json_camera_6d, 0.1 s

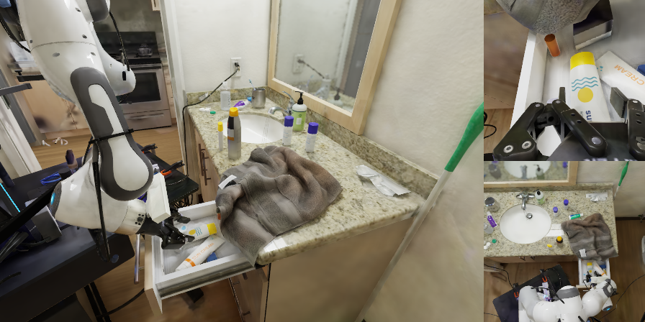R -159 206 696, 62 38 69, 34 66 -67, 61. Camera 461, 0 -86 -52
{"arm": {"position": [-0.159, 0.206, 0.696], "rotation": [0.703, -0.655, -0.277, 0.345, 0.655, -0.672], "gripper": 0.061}}

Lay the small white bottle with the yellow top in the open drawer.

{"arm": {"position": [-0.168, 0.170, 0.693], "rotation": [0.669, -0.725, -0.165, 0.492, 0.599, -0.632], "gripper": 0.061}}
